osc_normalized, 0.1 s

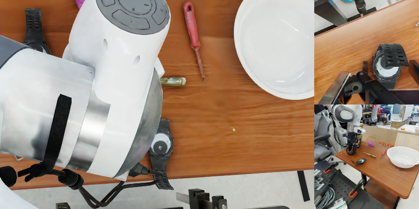R 493 143 20, -25 9 -96, 33 94 0, 67. Camera 445 198 719, 11 -27 -96, -3 -96 27

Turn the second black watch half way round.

[0.000, 0.000, 0.000, 0.002, -0.004, 0.005, 0.40]
